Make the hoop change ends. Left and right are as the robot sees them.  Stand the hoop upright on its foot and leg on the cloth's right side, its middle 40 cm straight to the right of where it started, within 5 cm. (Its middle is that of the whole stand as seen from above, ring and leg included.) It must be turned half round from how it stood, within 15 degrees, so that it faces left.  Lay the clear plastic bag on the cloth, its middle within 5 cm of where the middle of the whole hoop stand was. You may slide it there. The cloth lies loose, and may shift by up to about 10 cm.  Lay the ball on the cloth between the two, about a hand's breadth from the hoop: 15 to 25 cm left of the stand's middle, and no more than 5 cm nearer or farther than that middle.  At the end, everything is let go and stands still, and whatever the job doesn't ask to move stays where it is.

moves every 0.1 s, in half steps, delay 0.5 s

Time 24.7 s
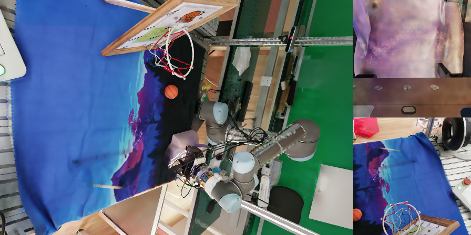C644 R682636126536593510514484598083

R492502503
R492504503496500500504
R495502503496500500500
R495502503
hold
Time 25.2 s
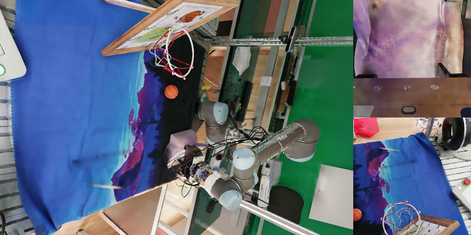C644 R680636127535593506514488598082

R497502502496500500504
R497504502494500502500
R495504503494500502500
R495502503494500502500
R495502503494500502504
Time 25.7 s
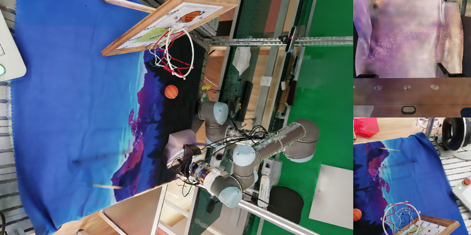C644 R679637128535594503514492599080

R495502503494500502500
R497504502494500502500
R497502502496500500504
hold
hold
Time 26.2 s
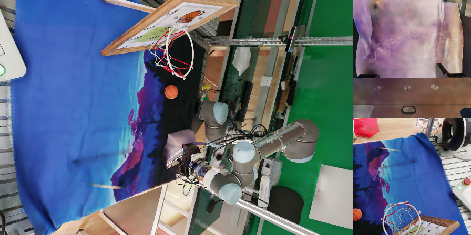C644 R678637129535594499514495599079

hold
hold
R492496503500500500507
R484492505
R469492510
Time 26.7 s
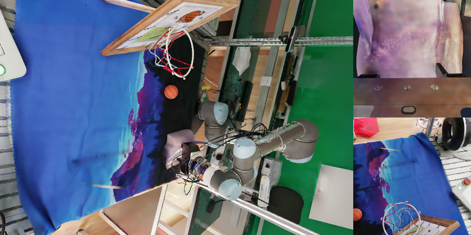C644 R678638129534594496514499599077

R460496516
R453500520
R453500520500500500507
R452500518
R452500518
R453500520
R453500520500500500507
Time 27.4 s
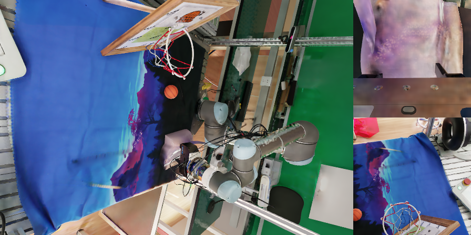C644 R672637131534594496514500599075

R453500520
R452500518
R453502520
R453502520
R455502519
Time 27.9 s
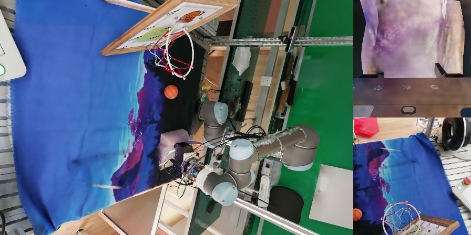C644 R662637135534594496514500599073

R452500518
R453500520500500500507
R453500520
R455500519
R455500519
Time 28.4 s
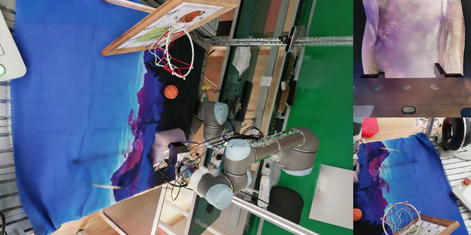C644 R651637140534594495514500599072

R453502520
R453502520
R453502520500500500507
R455500519
R455500519
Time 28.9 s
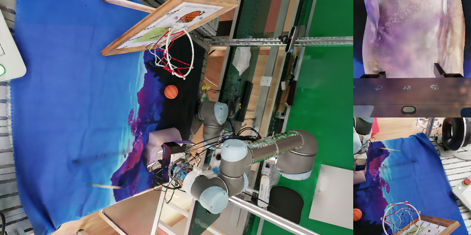C644 R641636144534594495514500599070

R455500519
R452502521
R452502521
R448502523
R448502523
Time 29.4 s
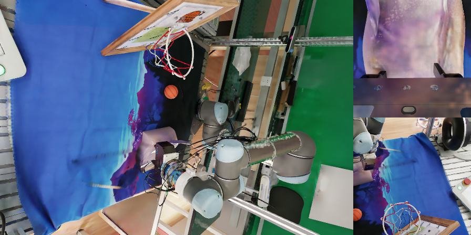C644 R631636148534594495514500599070

R446502523
R447502522
R446502523
R447502524
R447502524
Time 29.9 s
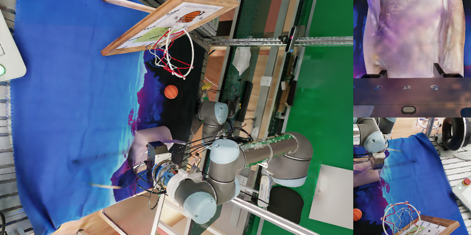C644 R620636153534594495514500599069

R448502523500500500507
R447502522
R447504522
R446504523
R447504524
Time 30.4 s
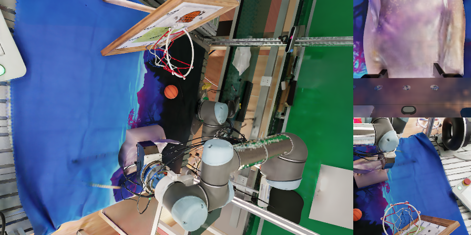C644 R608636157534594495514500599069

R447502524
R448502523
R446502523
R447504522
R447504522
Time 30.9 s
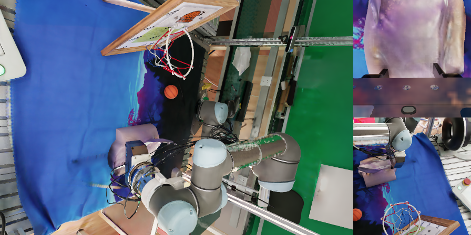C644 R597636162534594495514500599068

R450504522
R469504515
R488504507
R503504501500500500507
hold
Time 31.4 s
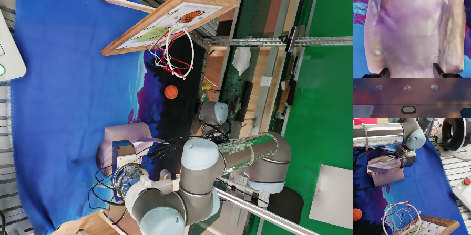C644 R583636167534594495514500599067

hold
hold
hold
R501502502499500498529
R501502502499500498529
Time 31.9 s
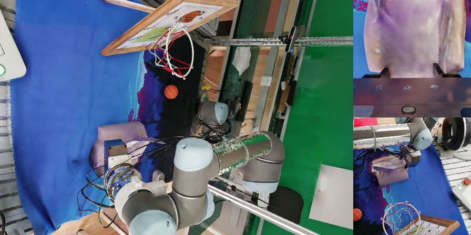C644 R578636170534594495514500599067

R500502500500500500518
hold
hold
hold
hold
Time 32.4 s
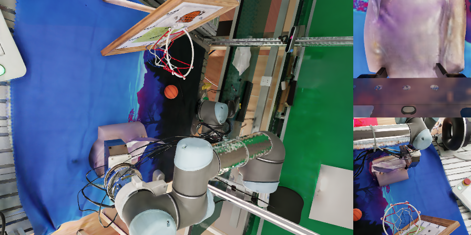C644 R578636170534594495514500599084

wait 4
R500468500
R500436500
R510398505
R520386509
R565412528500490507500
R600446546499480513500
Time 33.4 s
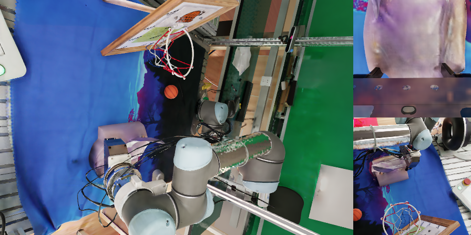C644 R578636170534594495514500599094

R635480559499474517500
R631486561498474515500
R636498561498474515500
R633498560496474517500
R635506559497476518500
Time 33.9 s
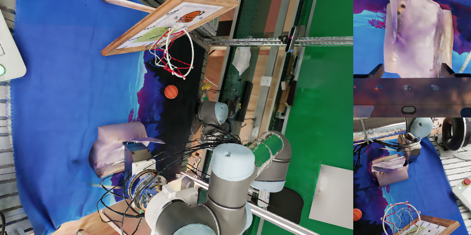C644 R585617172532595496511500599094

R632508559498478515500
R627514555499480513500
R621516553499482513500
R615522550499482513500
R615526550499482513500
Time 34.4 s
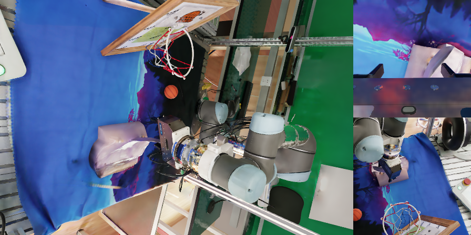C644 R615614186519598500490502599094

R615528550499482510500
R616528549498484511500
R597524541498486508500
R578520533498490508500
R540512518499494503500
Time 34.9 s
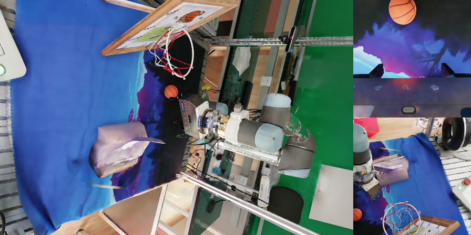C644 R643617198508600501474501597094

R519508507
hold
hold
hold
R502526499
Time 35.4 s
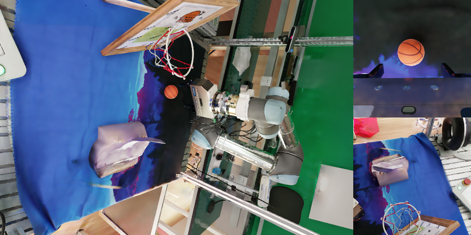C644 R665622208500600500463500593094

R500550500
R500572500
R500576500
R502572499
R500564500
R500538500500500500460
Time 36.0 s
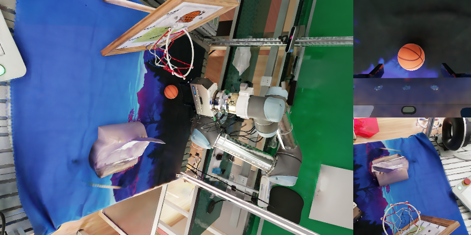C644 R666625208500600500463500593094

R500516500500500500460
R502500499500500500469
R502500499500500500488
R500500500500500500490
R500502500500500500490
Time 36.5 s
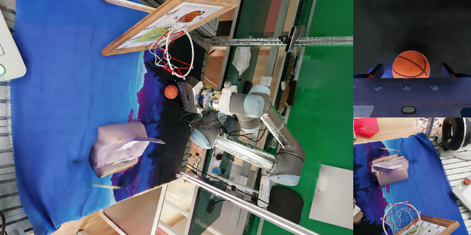C644 R666640208500600500463500593088

R500500500500500500490
R500486500
R500470500
R498448501
R500436500
R500454500
R501480502
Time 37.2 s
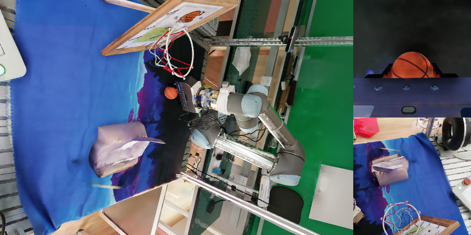C644 R666641208500600500463500593061

hold
hold
hold
hold
R469496491500490500490
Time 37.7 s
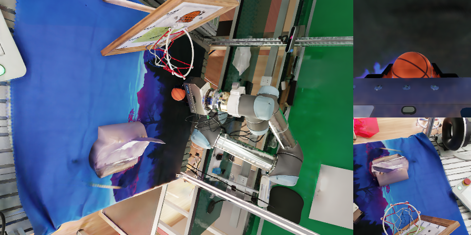C644 R666631208500600500463500593061

R437492483500482500490
R396486478500470500490
R383486479500466500490
R368488486500464500490
R370490492500464500490
R367494504500468500490
R369496510500470500490
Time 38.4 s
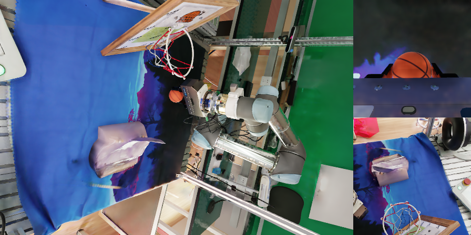C644 R659630206500600500456500590061

R371502520500472500490
R373504528500472500490
R398526526500478500490
R421546521500484500490
R460564511500492500490
